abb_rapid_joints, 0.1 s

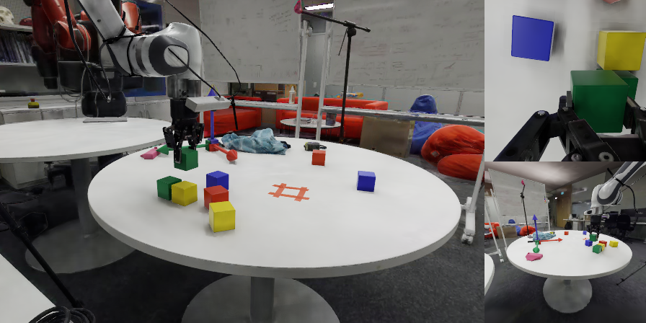R joints -2 21 4 -118 0 138 -89, 586 21 107, -2 2 -100, -100 0 2, 50. Camera 26 -580 333, 78 56 -28, 59 -81 1
MoveAbsJ [-2.0,20.8,4.0,-118.2,0.1,138.1,-88.7], vmax, fine, tool0;
g_MoveTo 49.9;

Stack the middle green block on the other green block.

MoveAbsJ [-0.1,15.2,4.1,-128.8,-1.1,144.2,-85.5], vmax, fine, tool0;
g_MoveTo 10.2;
